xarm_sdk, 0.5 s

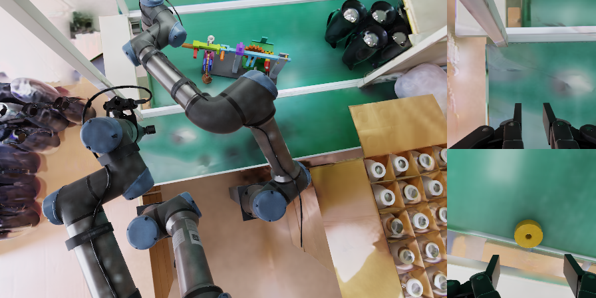R 750 137 76, -8 25 -97, -96 -28 0, 66. L 350 184 260, 26 0 -97, 0 -100 0, 23. Camera 140 -14 994, 13 -11 -99, -18 -98 8
right.set_servo_cartesian([750.4, 137.0, 75.7, 179.8, 15.1, -73.8])
right.set_gripper_position(637)
left.set_servo_cartesian([349.6, 184.1, 259.9, -179.9, -15.0, -0.1])
left.set_gripper_position(225)

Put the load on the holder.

right.set_servo_cartesian([746.6, 150.0, 20.7, 179.7, 15.2, -73.7])
right.set_gripper_position(639)
left.set_servo_cartesian([349.7, 184.1, 259.9, -180.0, -14.9, 0.0])
left.set_gripper_position(220)
